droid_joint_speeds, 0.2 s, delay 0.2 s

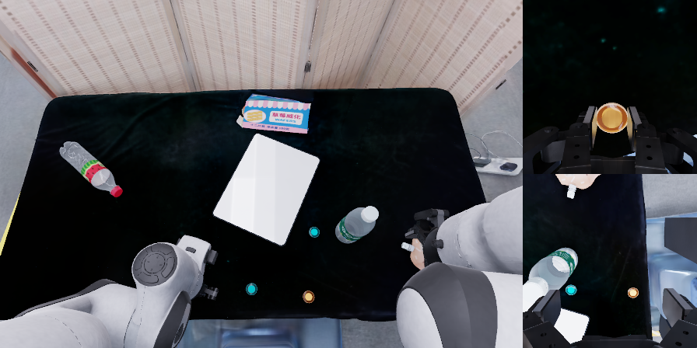R joints 0 -41 -1 -153 0 113 45, 335 -258 323, 2 0 -100, -100 2 -2, 85. L joints 15 0 -34 -173 -10 169 -40, 272 163 39, -7 -1 -100, -25 -97 3, 27. Camera 250 -10 863, 39 4 -92, 8 -100 -1

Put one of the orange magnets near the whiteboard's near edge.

[0.00, 0.00, 0.00, 0.00, 0.00, 0.00, 0.00, 0.00, 0.03, 0.01, -0.02, 0.01, 0.00, -0.03, 0.01, 1.00]
